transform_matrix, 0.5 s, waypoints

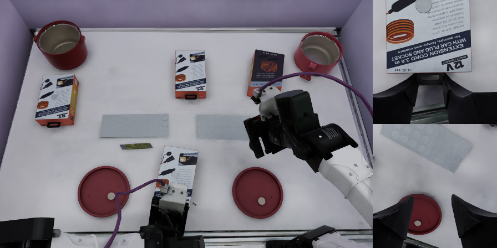R 281 -194 128, 50 24 -83, 42 -91 -1, 62. L 116 55 25, 76 -13 -63, -20 -98 -3, 39. Camera -2 28 854, 42 -3 -91, -3 -100 2
right matrix: 0.755 0.422 0.503 0.281 0.346 -0.907 0.241 -0.194 0.557 -0.008 -0.830 0.128; gripper: 0.062
left matrix: 0.617 -0.198 0.762 0.116 -0.149 -0.980 -0.134 0.055 0.773 -0.031 -0.634 0.025; gripper: 0.039

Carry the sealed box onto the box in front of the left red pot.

right matrix: 0.755 0.423 0.501 0.281 0.346 -0.906 0.243 -0.195 0.557 -0.010 -0.830 0.128
left matrix: 0.614 -0.138 0.777 0.210 -0.097 -0.990 -0.099 0.170 0.783 -0.014 -0.622 0.141; gripper: 0.032
